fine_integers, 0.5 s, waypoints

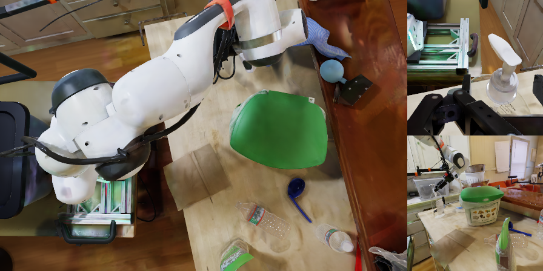R 305 309 224, -81 -1 -59, -1 100 0, 70. Camera 355 -10 1139, 0 8 -100, 100 1 0
30519,30873,22421,109,-21974,104,7020

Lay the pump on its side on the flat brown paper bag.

31356,30750,23437,1287,-25280,-175,7100
